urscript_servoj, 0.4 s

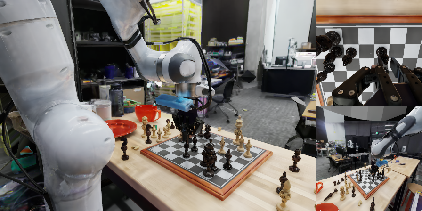R joints -1 -14 7 -150 3 137 4, 418 44 91, 0 0 -100, 1 100 0, 19. Camera -104 -389 395, 64 72 -25, 75 -67 -1
servoj([-0.0167, -0.2497, 0.1229, -2.6136, 0.0572, 2.3838, 0.0730])
rq_move(197)

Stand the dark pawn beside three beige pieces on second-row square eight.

servoj([-0.0392, -0.3091, 0.0865, -2.5612, 0.0442, 2.2735, 0.0260])
rq_move(194)
